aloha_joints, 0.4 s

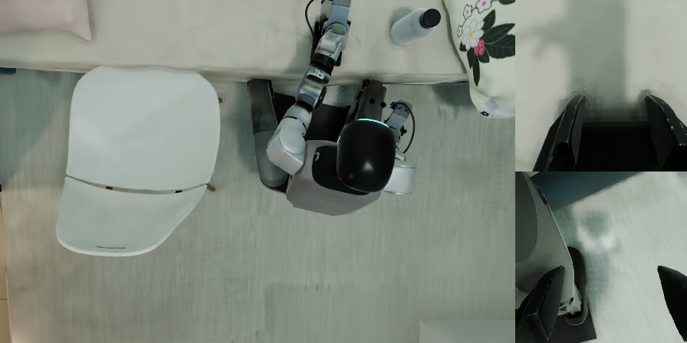R joints -27 -10 -15 77 6 -11 4, 145 -217 270, 43 -11 -90, -22 -98 2, 78. L joints -74 -2 18 53 -11 50 24, 389 68 464, 49 3 -87, 8 -100 1, 48. Camera 95 219 1898, -14 -3 -99, 22 -97 -1
[-1.293, -0.039, 0.307, 0.926, -0.199, 0.879, 0.420, 0.62, -0.475, -0.176, -0.267, 1.352, 0.098, -0.191, 0.078, 1.00]

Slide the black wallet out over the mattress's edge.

[-1.108, -0.033, 0.142, 0.559, -0.184, 1.105, 0.293, 0.62, -0.475, -0.176, -0.267, 1.352, 0.098, -0.191, 0.078, 1.00]
